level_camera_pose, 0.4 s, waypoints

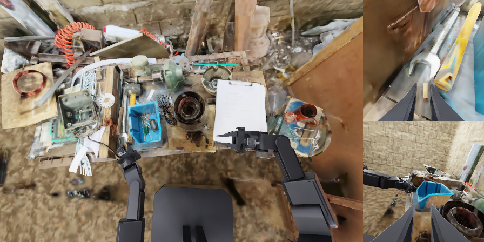R 144 638 91, -100 1 5, 5 -17 98, 22. L -293 873 89, -41 46 79, 89 0 46, 19. Camera 885, 0 97 25, 100 0 0
R536659273400501505505483598022 L427718272459546579589500546019

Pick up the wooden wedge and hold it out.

L427718272459546579589500546000
